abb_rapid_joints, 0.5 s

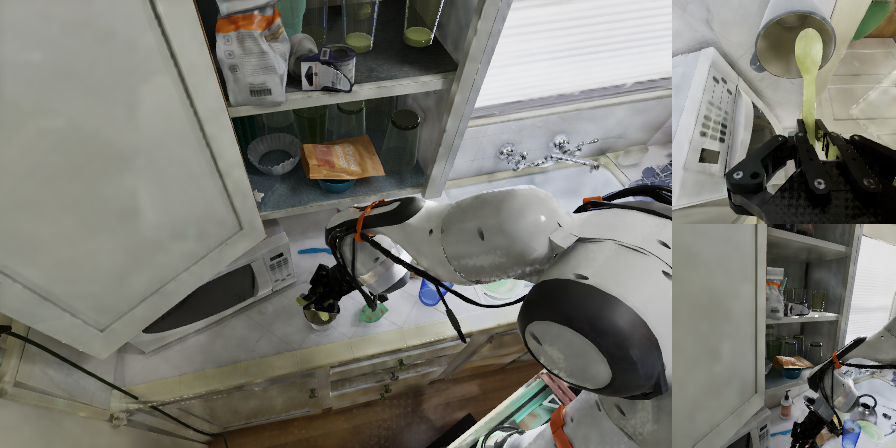R joints -7 14 17 -136 81 144 -134, 514 193 189, 20 67 -72, -95 31 3, 18. Camera 171 317 1046, 49 -30 -82, -52 -86 0
MoveAbsJ [-6.9,14.1,17.4,-135.9,80.9,144.3,-133.7], vmax, fine, tool0;
g_MoveTo 17.6;

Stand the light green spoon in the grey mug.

MoveAbsJ [-6.3,24.8,17.4,-130.4,85.8,147.9,-143.3], vmax, fine, tool0;
g_MoveTo 0.2;
